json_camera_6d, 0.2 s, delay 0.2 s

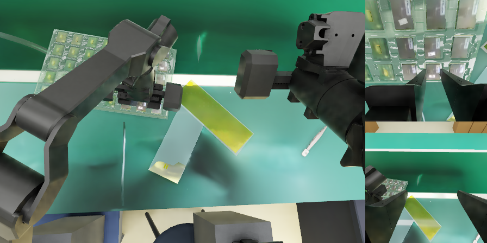R 158 -100 381, -12 -56 82, 99 -2 14, 85. L -104 -43 599, -13 31 94, 99 15 9, 21. Camera 590, 12 -27 -95
{"right": {"position": [0.158, -0.100, 0.381], "rotation": [0.063, -0.832, -0.552, 0.990, -0.017, 0.138], "gripper": 0.085}, "left": {"position": [-0.104, -0.043, 0.599], "rotation": [0.113, -0.939, 0.326, 0.985, 0.149, 0.087], "gripper": 0.021}}

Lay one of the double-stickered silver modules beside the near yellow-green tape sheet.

{"right": {"position": [0.158, -0.100, 0.381], "rotation": [0.062, -0.830, -0.554, 0.990, -0.018, 0.139], "gripper": 0.085}, "left": {"position": [-0.101, -0.049, 0.583], "rotation": [0.113, -0.939, 0.323, 0.985, 0.148, 0.086], "gripper": 0.018}}
